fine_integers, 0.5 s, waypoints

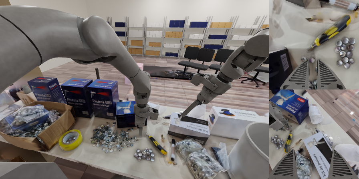R 246 -292 223, 26 22 -94, 64 -77 0, 119. L 235 -19 28, 0 0 -100, -100 8 0, 27. Base. Camera -229 25 635, 86 -1 -51, 0 -100 1
24594,-29153,22317,-27991,-10190,-4977,11925,23468,-1922,2771,21255,-23093,-32,2666,0,0,0

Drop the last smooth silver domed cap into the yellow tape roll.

24639,-29167,22308,-27965,-10171,-4974,11925,23665,-2723,2971,23987,-20320,170,2900,-24,48,-1
